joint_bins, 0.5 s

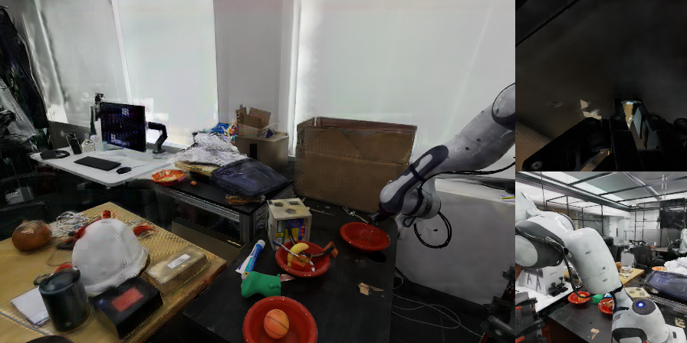R joints -46 80 14 -79 -2 183 -31, 624 -396 16, 42 -12 -90, 26 97 0, 15. Camera 244 584 604, 71 -61 -35, -65 -76 1

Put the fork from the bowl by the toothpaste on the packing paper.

128 128 128 128 128 128 128 88
